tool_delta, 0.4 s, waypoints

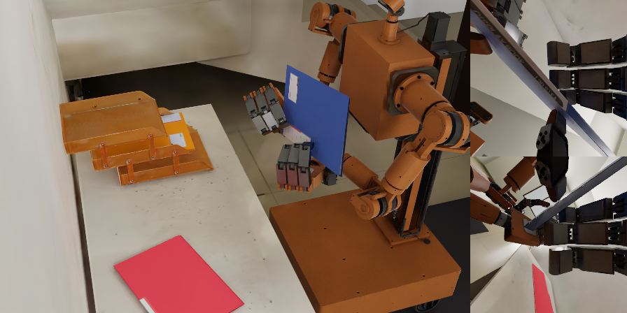R 179 1079 1586, 48 38 -79, 84 5 53, 0, tips -141 -60 121, -122 -82 114, -70 -80 92, -52 -106 79. L 242 1052 1449, 14 -91 38, -94 -25 -25, 0, tips -138 69 118, -120 91 111, -75 92 94, -46 109 81. Base. Head 0 42. Camera 1374, 0 61 80, 100 0 0

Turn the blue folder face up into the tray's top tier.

R447518442533505467500t500500500i500500500m500500500r499499500 L507519574546505496500t501500500i500500500m500500500r500500500 B500500500 E500500
